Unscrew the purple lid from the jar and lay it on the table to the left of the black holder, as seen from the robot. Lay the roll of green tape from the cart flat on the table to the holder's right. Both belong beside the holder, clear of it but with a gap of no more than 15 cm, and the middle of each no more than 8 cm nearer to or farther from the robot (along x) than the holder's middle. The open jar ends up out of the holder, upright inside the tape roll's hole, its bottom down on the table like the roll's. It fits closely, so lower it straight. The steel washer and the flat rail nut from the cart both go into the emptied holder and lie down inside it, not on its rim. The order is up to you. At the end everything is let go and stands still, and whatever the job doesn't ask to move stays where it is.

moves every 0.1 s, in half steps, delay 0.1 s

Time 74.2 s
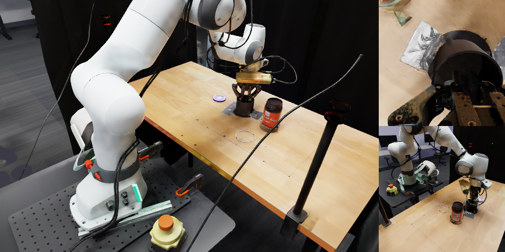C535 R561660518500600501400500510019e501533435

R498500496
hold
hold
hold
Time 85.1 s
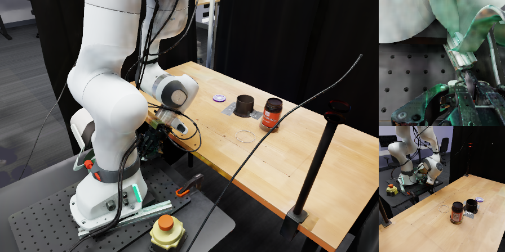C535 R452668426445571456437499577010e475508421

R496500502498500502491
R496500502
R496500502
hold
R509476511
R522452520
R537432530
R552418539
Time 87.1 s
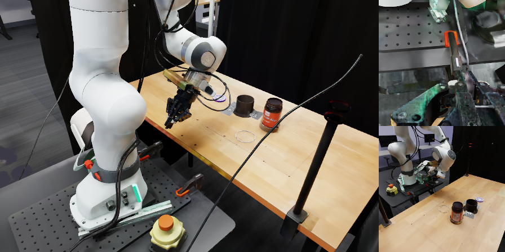C535 R478647453448578466443498582010e469502412

R598484536501514476491
R598488536503514474491
R600492538503514474491
R599494540503514474491
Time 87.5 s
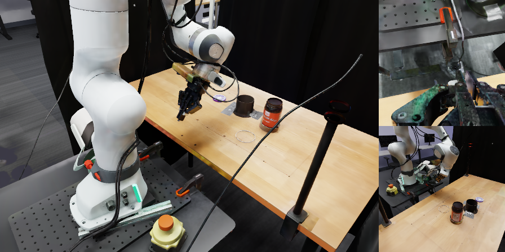C535 R489644462453584472448500586010e470502412

R601496540501514476491
R601496540501514476491
R603498540501514476491
R603498542503514476491
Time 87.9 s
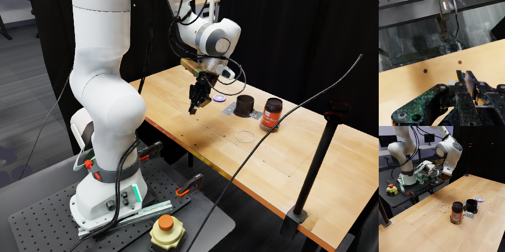C535 R502642472462590480455501589010e472503413

R603498542503516476491
R603496542503516476491
R603496542501516476491
R603496542501514476491
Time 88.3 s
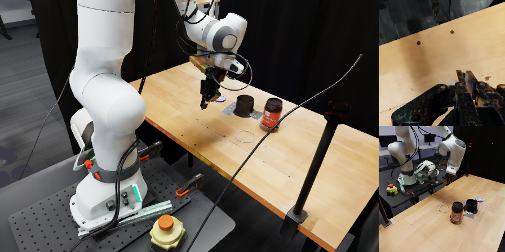C535 R513641481469594486462501593010e475505415

R601496542501514476491
R601496544503514476491
R601496544503516474491
R601494544503516474491
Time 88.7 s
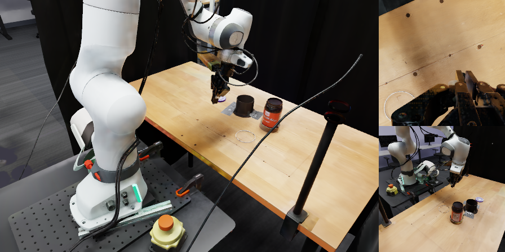C535 R523640488476597491468500595010e478507417

R601494544501514474491
R601494546501514474491
R602494548503514476491
R602496548503516476491
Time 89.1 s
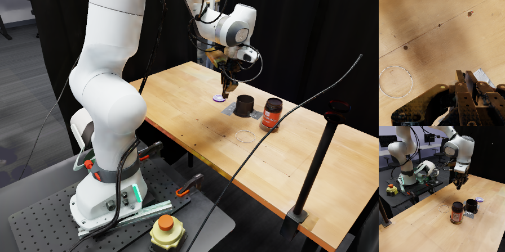C535 R536639498487599498475499597010e482510421

R601496546501514476491
R603496545501514476491
R599508546500510482491
R599518546499506486491
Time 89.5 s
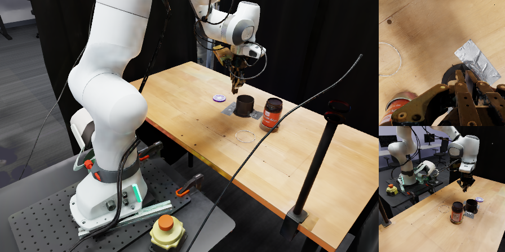C535 R547638507495600502481497598010e485514425

R590544537495504490491
R581566528493502493491
R562556512493502493491
R546558501493502493491
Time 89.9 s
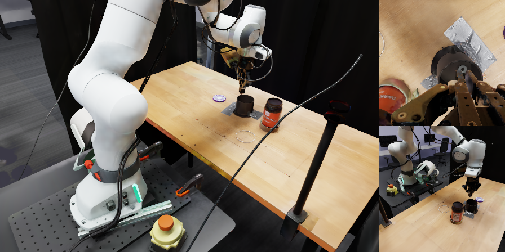C535 R556644514497600503483496598010e491521430

R538550496495502492491
R533544492495502490491
R531538489495502490491
R531532487495500490491
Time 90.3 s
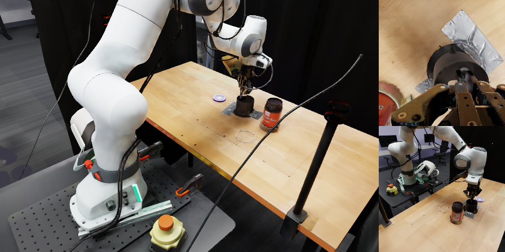C535 R557653516496600503483497599010e495527434

R531526485495500490491
R531518485495500490491
R531514485495500490491
R529512485495500490491
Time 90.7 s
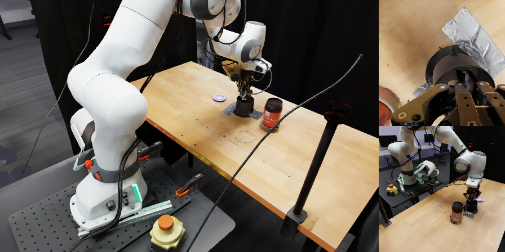C535 R558657516496600503483497599010e496529436

R529514485495502490491
R528516483495502490491
R528512483495502490491
R528506483495500490491
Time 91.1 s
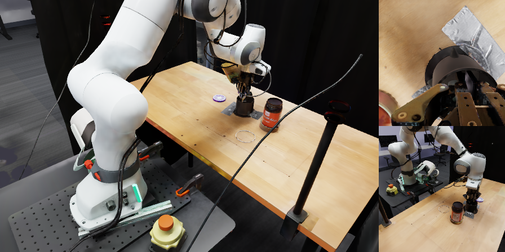C535 R558660516496600503483497599010e497531436

R529500485495500490491
R529496485495500490491
R529494485495500490491
R526494483495500490491
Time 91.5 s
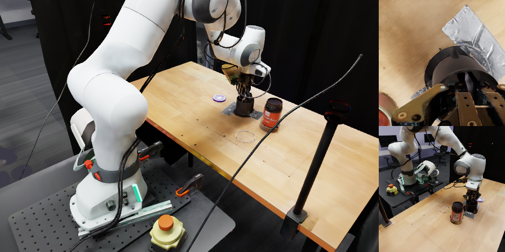C535 R558661516497600503483497599010e497531437

R523496486495502492491
R513496489
R506496495
hold
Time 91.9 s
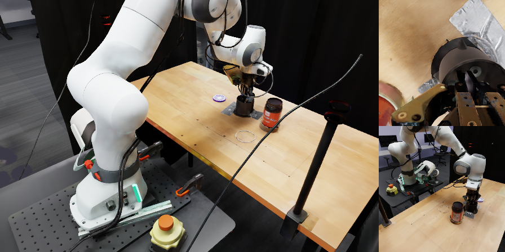C535 R561661514501600500484500599010e497531437

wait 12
R498500496
R498500496
R498500496
R498500496
R498502496500500502519
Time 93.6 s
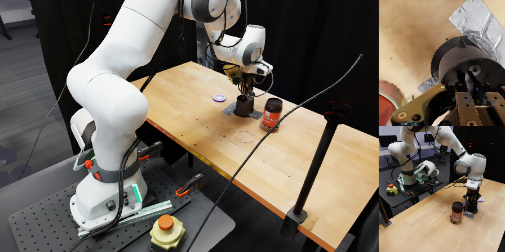C535 R562660514501600500484500599010e497531437

R498502496500500502519
R498502496500500502519
R498500498500500502509
R498476498
